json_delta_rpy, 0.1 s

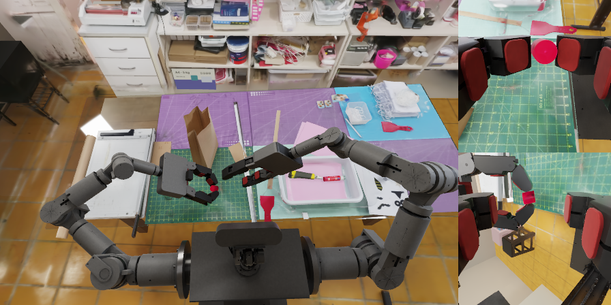R 370 18 302, 0 72 -70, 0 -70 -72, 106. L 374 109 205, 0 -76 -65, -100 2 -2, 3. Camera -90 37 1325, 50 1 -86, -3 -100 -2

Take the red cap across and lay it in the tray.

{"left": {"position": {"x": 0.9, "y": 0.5, "z": -1.0}, "grip": 0.00}}
